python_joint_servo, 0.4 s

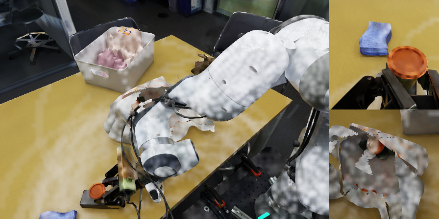R joints 31 12 23 -136 158 152 7, 338 513 61, 34 81 -48, 92 -39 0, 42. Camera -21 495 746, 59 -38 -71, -55 -84 0
arm.servo_j([0.547, 0.205, 0.395, -2.368, 2.764, 2.657, 0.131])
arm.gripper.move(0.042)

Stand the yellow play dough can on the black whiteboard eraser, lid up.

arm.servo_j([0.552, 0.210, 0.393, -2.363, 2.769, 2.659, 0.127])
arm.gripper.move(0.002)
